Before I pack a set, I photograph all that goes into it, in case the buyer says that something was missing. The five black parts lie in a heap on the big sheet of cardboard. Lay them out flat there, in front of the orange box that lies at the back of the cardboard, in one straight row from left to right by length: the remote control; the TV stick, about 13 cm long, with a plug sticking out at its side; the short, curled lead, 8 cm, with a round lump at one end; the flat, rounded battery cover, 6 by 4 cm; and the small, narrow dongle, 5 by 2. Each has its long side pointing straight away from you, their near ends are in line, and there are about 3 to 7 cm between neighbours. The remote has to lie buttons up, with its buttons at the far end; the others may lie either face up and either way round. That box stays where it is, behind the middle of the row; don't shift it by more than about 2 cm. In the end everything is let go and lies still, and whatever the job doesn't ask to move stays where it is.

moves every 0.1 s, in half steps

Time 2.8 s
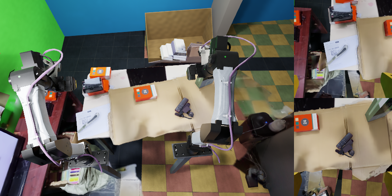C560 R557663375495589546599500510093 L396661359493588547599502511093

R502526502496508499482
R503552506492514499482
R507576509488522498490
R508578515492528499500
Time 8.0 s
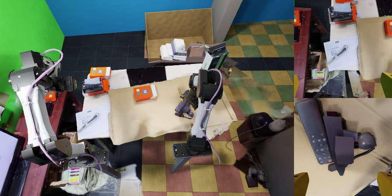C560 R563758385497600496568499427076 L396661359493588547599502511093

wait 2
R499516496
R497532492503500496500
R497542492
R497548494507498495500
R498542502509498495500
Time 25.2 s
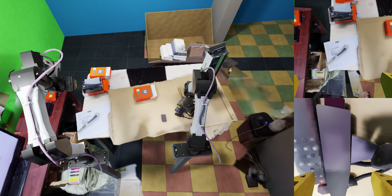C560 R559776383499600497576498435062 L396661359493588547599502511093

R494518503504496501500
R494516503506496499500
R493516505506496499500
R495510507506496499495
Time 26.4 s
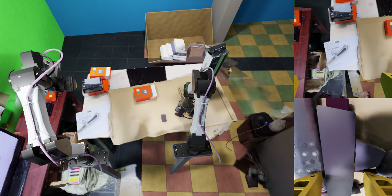C560 R559779384500600499577500436042 L396661359493588547599502511093

R496502497500498500493
R500500498500500500493
R501500496500500500493
R500500498500500500493
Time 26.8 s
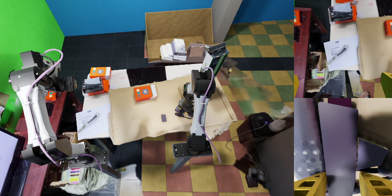C560 R558779384500600499577500436032 L396661359493588547599502511093

R502500498500500500493
R502500500500500500493
R502500498498500500493
R502500498498500500495
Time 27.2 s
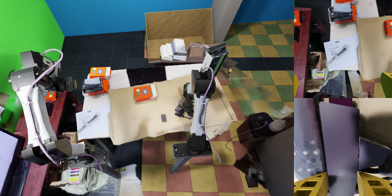C560 R558779384499600499577500436030 L396661359493588547599502511093

R502500498498500500506
R502490498
R502482498
R502464498
R500448498
R500434498
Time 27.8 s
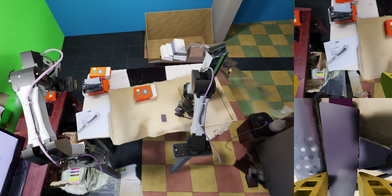C560 R558778383499600497577499436030 L396661359493588547599502511093

R501420504
R503434508
R501452504
R502470498
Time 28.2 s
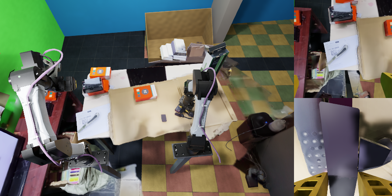C560 R558772384499600498577499436030 L396661359493588547599502511093

R502474498
R502474502
R501474504
R501476506
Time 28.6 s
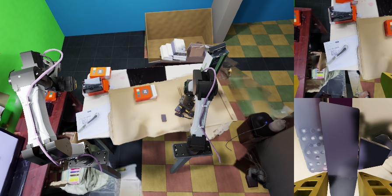C560 R558770383499600497577499436030 L396661359493588547599502511093

R501482506
R502492502
hold
hold
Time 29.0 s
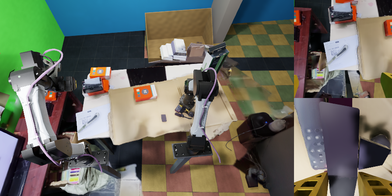C560 R558768384499600498577499436030 L396661359493588547599502511093

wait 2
R476500499502494500500
R452500496502488500500
R426500492502482498500
R411498498506480499500
R415498505508484499500
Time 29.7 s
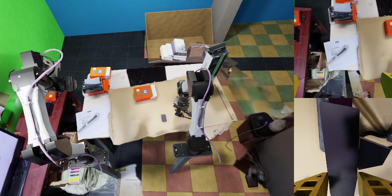C560 R547769380500600496585498447030 L396661359493588547599502511093

R418498507508486499500
R418498511510488499500
R414498511510486499500
R439498516510494499500
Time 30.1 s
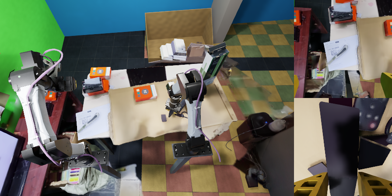C560 R534769377501600495591497458030 L396661359493588547599502511093

R439498518512494500500
R431498521512492500500
R414498521512488500500
R400498521512484500500
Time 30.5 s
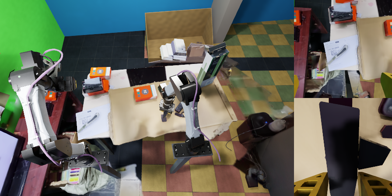C560 R522768377501600498594499466030 L396661359493588547599502511093

R403502515510484499500
R412508506506486497500
R448516499501494496500
R450522493499494494500
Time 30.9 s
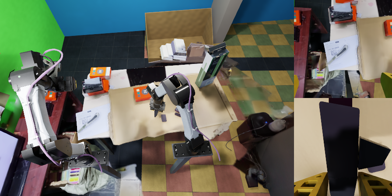C560 R508765378498600504597503477030 L396661359493588547599502511093

R445526491497492492500
R427524490499488492500
R411522490501484494500
R413522488501484494500
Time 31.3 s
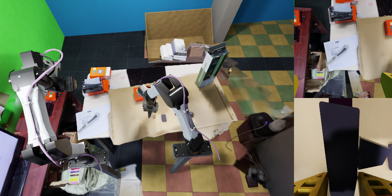C560 R497766377498600504599502486030 L396661359493588547599502511093

R419524489499486494500
R453526492499492492500
R453526492499492492500
R447528489499490490500
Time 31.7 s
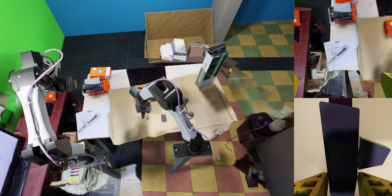C560 R484765375498600505600503496030 L396661359493588547599502511093

R437530491499488492500
R433540489501486494500
R447548487499488492500
R465550491499492492500
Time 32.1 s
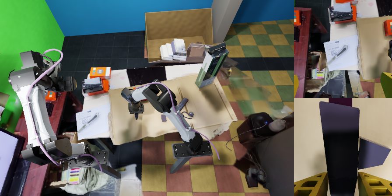C560 R473767374497600505600503505030 L396661359493588547599502511093

R481558493499494492500
R490558497501496492500
R494556499501498494500
R496552501503498494500
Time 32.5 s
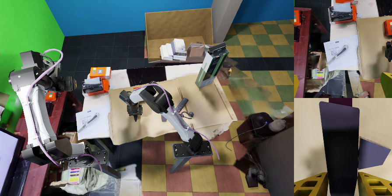C560 R472772373499600504600500507030 L396661359493588547599502511093

R493548505
R491540509
R489542509
R487542510
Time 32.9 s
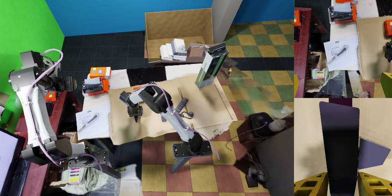C560 R473774372501600503600499507030 L396661359493588547599502511093

R487544510
R487544510
R487542510
R485540510506498501500
